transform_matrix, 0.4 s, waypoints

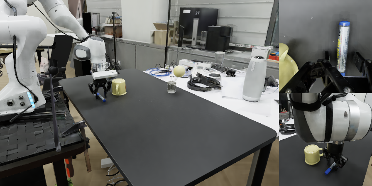R 380 100 13, 0 0 -100, -100 2 0, 50. Camera 20 -1013 492, 46 81 -37, 87 -49 -1
matrix: -0.021 -1.000 -0.001 0.380 -1.000 0.021 -0.001 0.100 0.001 0.001 -1.000 0.013; gripper: 0.050

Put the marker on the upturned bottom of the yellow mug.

matrix: -0.020 -1.000 -0.003 0.380 -1.000 0.020 -0.005 0.102 0.005 0.003 -1.000 0.013; gripper: 0.010
